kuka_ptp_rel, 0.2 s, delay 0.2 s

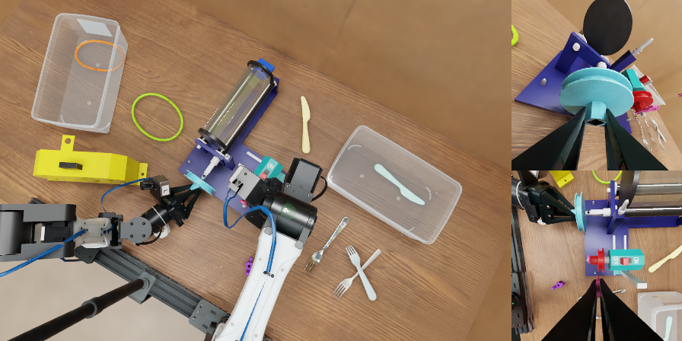R joints 7 97 92 -79 -21 -78, 322 -158 200, 3 35 -94, 99 -10 0, 5. L joints -58 106 16 73 -37 -51, 270 5 76, 90 -33 -28, -8 -77 63, 25. Camera 271 -180 959, 14 8 -99, 49 -87 0

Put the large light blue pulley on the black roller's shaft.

R: GRIP(0.0)
L: PTP_REL {A1 -0.05, A2 -0.48, A3 -0.08, A4 -0.69, A5 0.08, A6 -0.32}
L: GRIP(21.7)
